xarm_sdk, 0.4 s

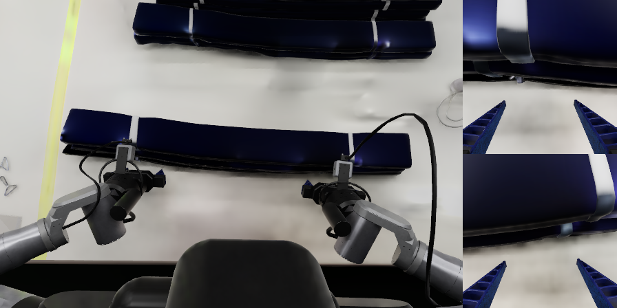R 297 -284 65, 53 -2 -85, -10 -99 -4, 103. L 333 256 64, 53 -6 -84, -5 -100 4, 102. Camera 159 -9 1003, 24 0 -97, 1 -100 0
right.set_servo_cartesian([297.3, -284.2, 64.9, -177.1, -32.1, -7.0])
right.set_gripper_position(848)
left.set_servo_cartesian([333.3, 256.4, 64.4, 177.2, -32.2, -1.3])
left.set_gripper_position(840)

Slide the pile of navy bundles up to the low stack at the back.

right.set_servo_cartesian([330.7, -285.5, 39.8, -180.0, -37.0, -1.2])
right.set_gripper_position(850)
left.set_servo_cartesian([367.4, 252.8, 39.7, 180.3, -36.7, -7.5])
left.set_gripper_position(850)
